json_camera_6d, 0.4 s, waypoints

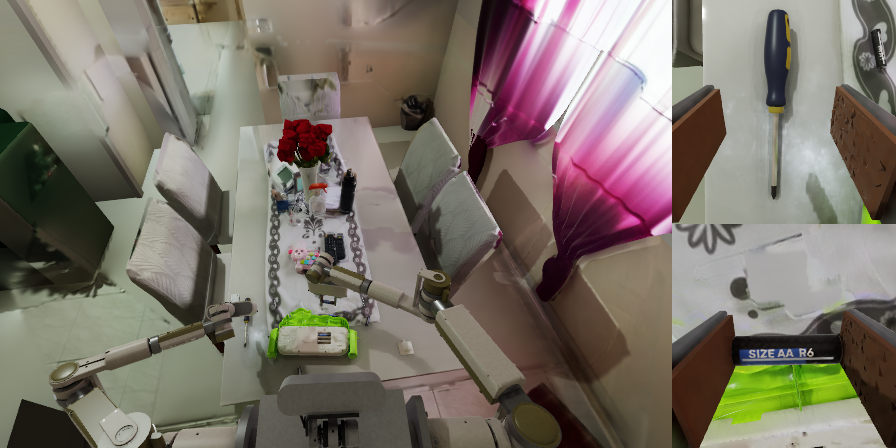R -30 308 1334, 1 64 77, 98 13 -13, 50. L -359 329 1252, -5 27 96, 99 -10 8, 52. Camera 1302, 0 -64 -77
{"right": {"position": [-0.030, 0.308, 1.334], "rotation": [0.182, -0.757, 0.628, 0.983, 0.133, -0.125], "gripper": 0.050}, "left": {"position": [-0.359, 0.329, 1.252], "rotation": [-0.122, -0.958, 0.260, 0.991, -0.104, 0.085], "gripper": 0.052}}

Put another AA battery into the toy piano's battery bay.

{"right": {"position": [-0.030, 0.306, 1.329], "rotation": [0.184, -0.759, 0.625, 0.983, 0.133, -0.127], "gripper": 0.040}, "left": {"position": [-0.360, 0.332, 1.254], "rotation": [-0.121, -0.958, 0.262, 0.991, -0.100, 0.089], "gripper": 0.052}}
